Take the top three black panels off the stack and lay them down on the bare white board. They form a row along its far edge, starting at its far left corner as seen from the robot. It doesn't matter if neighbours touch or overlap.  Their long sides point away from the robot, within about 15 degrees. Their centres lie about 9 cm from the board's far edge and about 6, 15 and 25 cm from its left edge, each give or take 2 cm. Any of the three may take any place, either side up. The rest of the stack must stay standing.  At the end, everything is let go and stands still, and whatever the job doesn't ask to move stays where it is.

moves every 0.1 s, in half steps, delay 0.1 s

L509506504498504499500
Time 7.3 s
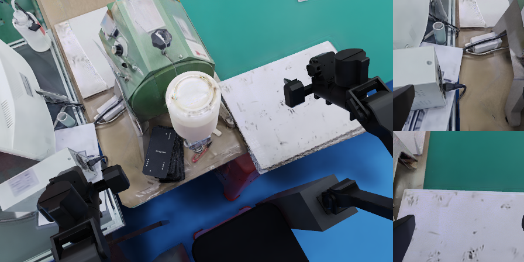C572 R570673346469566569591500541086 L431669279469565570591500541087

L520512506494510498500
L545526515488522497500
L563538520483532496500
L585550527479542496500
L598558529476548493500
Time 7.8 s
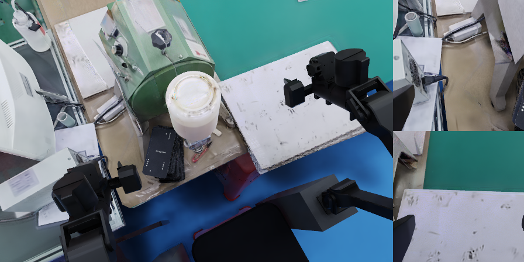C572 R570673346469566569591500541086 L442674282483571568597501524087

L597556530476548493500
L589550528478544493500
L569540522482536495500
L556532517486528496500
L536520511491518499500
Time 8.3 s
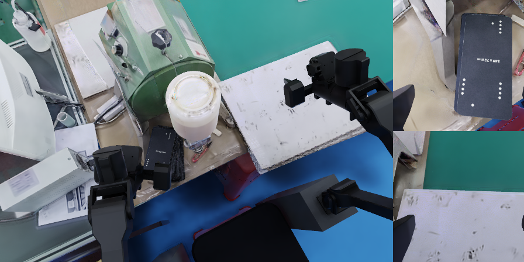C572 R570673346469566569591500541086 L463687289510583555599496487087

L523514505494512498500
L511504502
hold
hold
hold
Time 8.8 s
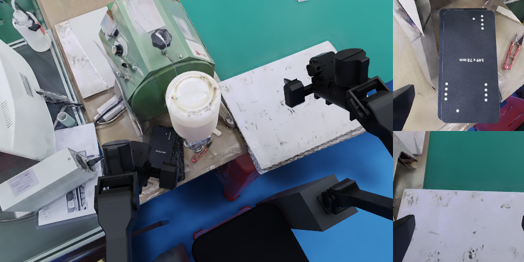C572 R570673346469566568591500541086 L468690290515585551598494480087

hold
L506514506500500500493
L512528510500500500493
L513548509
L508554505
L507548504
L503540502501500498500
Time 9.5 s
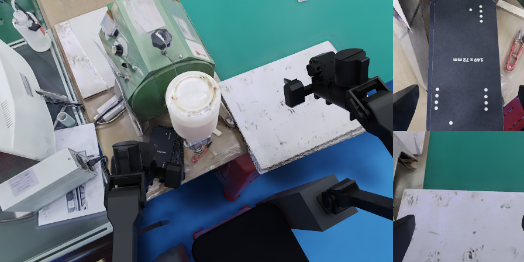C572 R570673346469566568591500541086 L470698292515585551598495480080

L502528501
L499516502
L498508499
hold
hold
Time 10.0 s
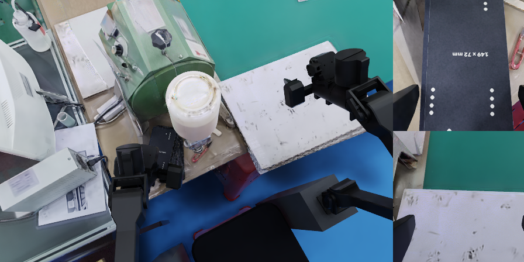C572 R570673346469566568591500541086 L470703292516584551598494480080

hold
hold
hold
hold
hold
L500498500
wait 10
L500500500498500499483
L500500500498500499483
L500500500500500500494
L500502500500500500495
L500500500500500500495
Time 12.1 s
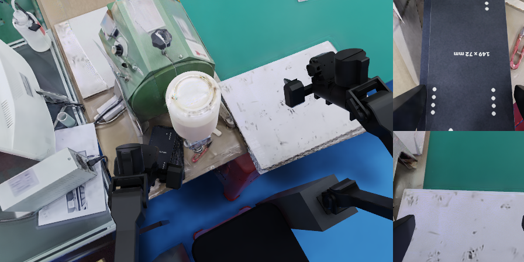C572 R570673346469566568591500541086 L470703292516585551598494480069

L500500500500500500495
L500500500500500500505
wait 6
R501502491501494498500 L496492492
R501504484502488497500 L491482485
R499506458504472493500 L483476453502506501500
R494506436507462493500 L477474425503512502500
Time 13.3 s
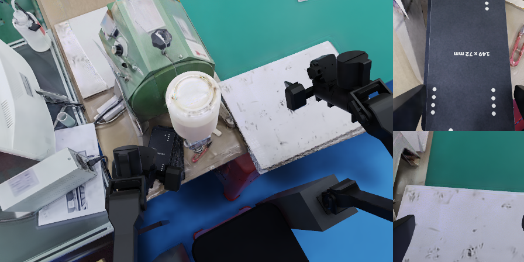C572 R570674343466566567588498547086 L469701289516585551598494480069

R488510409508452491500 L493478397506524506500
R485512392509446489500 L515476386508534510500
R482510383509446489500 L557480403508546513500
R478514380509446489500 L587484430510554514500
R473514381508448488500 L608490459512556515500
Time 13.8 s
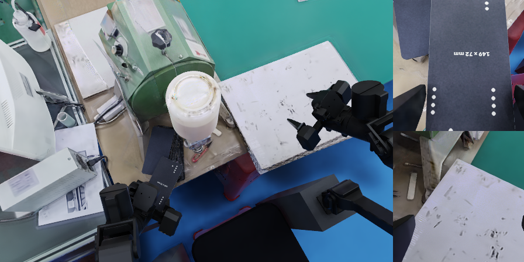C572 R567676319445565552560488579086 L474695266525583550588502453069

R470516382508448488500 L612492475512554515500
R467518383509446489500 L615494492512554515500
R466520384509448489500 L614494501512554515500
R458524389509448489500 L604494509512552515500
R453528393508448488500 L593496511512550515500
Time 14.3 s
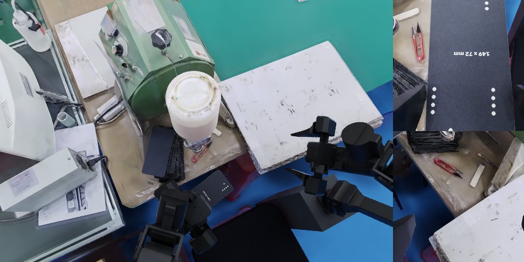C572 R559680289432568528516477596086 L502694261537582543556518419068

R447530410507452490500 L572498511509540511500
R444528425508456491500 L556500510506534509500
R446528450506468494500 L535500509506522506500
R451524465505474496500 L523498505504516505500
R465518484502484497500 L511500502502508501500
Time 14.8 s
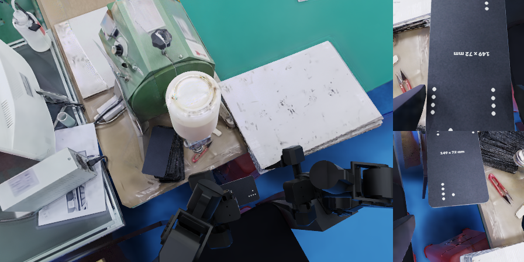C572 R547686271431572508481472594086 L516694264542583537528527408068

R475510491502490497500 L504498501
R489504498
R497498498
hold
hold
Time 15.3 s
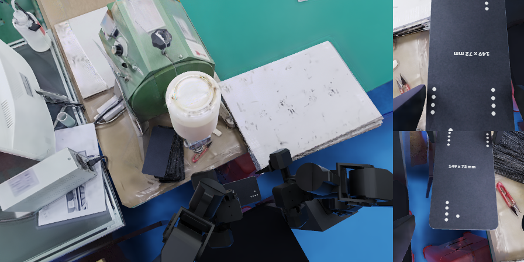C572 R542689269432573503473471592086 L518694264543583536525527407068

hold
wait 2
R488510500499500502500
R478520497497500505500
R469530496497500505500
R464530496497502505500
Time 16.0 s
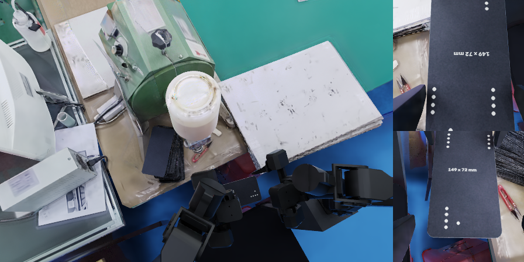C572 R539691269430572503474471592086 L518694264543583536525527407068

R472526499
R483516501498500503500
R493508500499500502476
R498504499498500499476
R501502498498500499489
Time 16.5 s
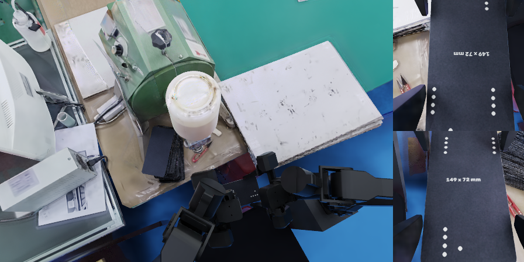C572 R534696269429570502475472593071 L518693264543583536525527407068

R500500500500500500494
R502502501500500500494
R500500500500500500494
R500500500500500500504
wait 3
L500500500499500502518
L500500500500500500518
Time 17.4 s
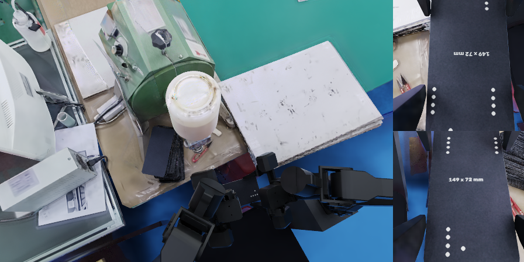C572 R534696268429570501475473593068 L518693264543583536526527407072

R513502506500506500500 L494494498500496500511
R523502508497512501500 L489488495498492499500
R539504535494530501500 L472476496496480495500
R552508556492544502500 L457466496494472491500
R547510588488556504500 L435466508492460490500
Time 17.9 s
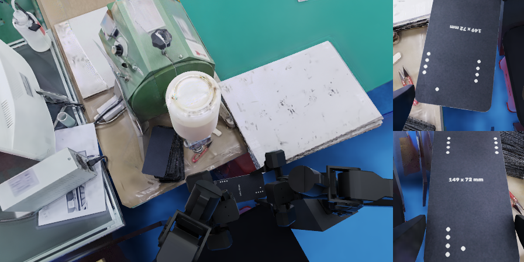C572 R540696273429570510488474596068 L514690263541583538534525409086

R538512609486562503500 L419470518492454487500
R523516621486564503500 L409482533490450486500
R512516623488562504500 L406490541490450486500
R505520628488562504500 L406498548490450486500
R497520628488560504500 L409504550490450486500
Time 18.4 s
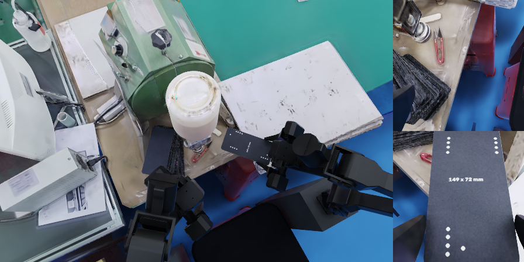C572 R547700300440570538541485590068 L493685270532582547569513429086

R492526624487560506500 L416510555490452486500
R491528626488560504500 L419514557490452486500
R489532615488558504500 L433516554492456487500
R487532607489556505500 L445516550492460490500
R487530582491544503500 L467514543494468491500
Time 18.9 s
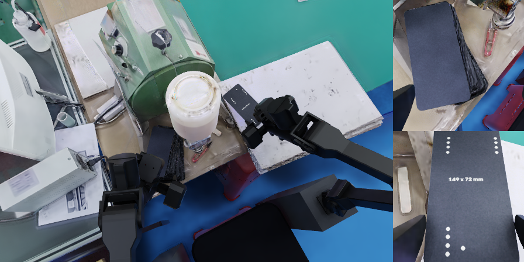C572 R544707331463574557580494559068 L473688284521583551593499462086

R489526564492536502500 L477512538494472491500
R491518539494524501500 L491510525494482494500
R493514524497516501500 L496506517497488498500
R497506512500508500500 L500502507
R499500504 L499500504
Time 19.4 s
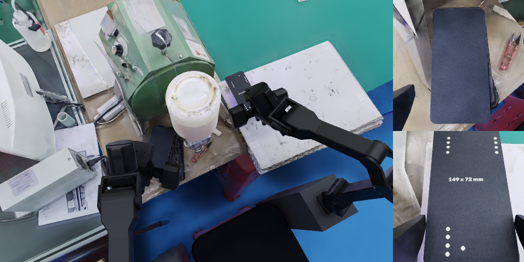C572 R542713343477576560592498538068 L469691291516585551598494479086

hold
hold
hold
R503514499 L498514506500500500494
R504524498 L496530509500500500494
R507538497 L495544511
